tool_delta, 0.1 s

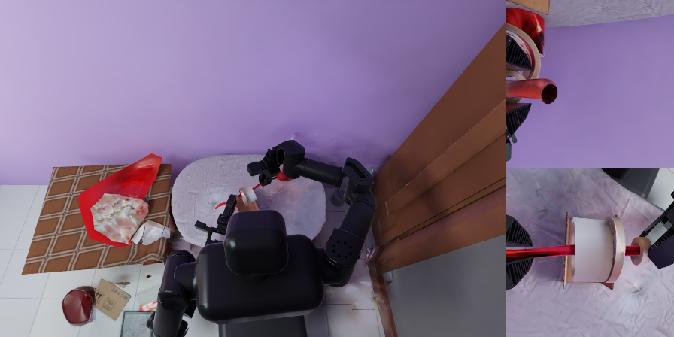R 29 1220 555, -24 96 -14, -49 1 87, 10. L -110 1234 480, 29 2 96, -4 -100 3, 35. Camera 1440, -1 89 46, 100 2 0

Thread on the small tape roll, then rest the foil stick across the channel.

R500500500500500500490 L494498506500500500465
